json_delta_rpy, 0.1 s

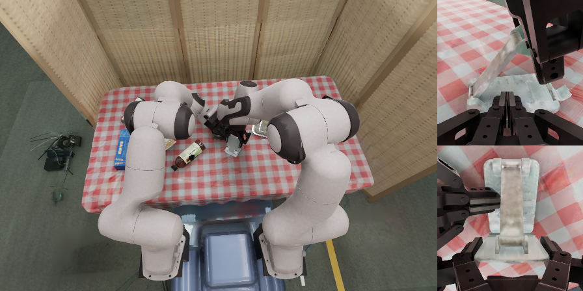R 432 -63 77, -29 14 -95, -48 -88 1, 60. L 476 -50 27, -55 -70 -45, -79 62 0, 2. Camera -136 11 1120, 47 0 -88, -1 -100 0

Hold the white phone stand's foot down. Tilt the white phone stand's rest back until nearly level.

{"right": {"position": {"x": -0.6, "y": 0.6, "z": 1.9}, "rotation": {"roll": 2.0, "pitch": 3.4, "yaw": 0.1}, "grip": 0.24}}
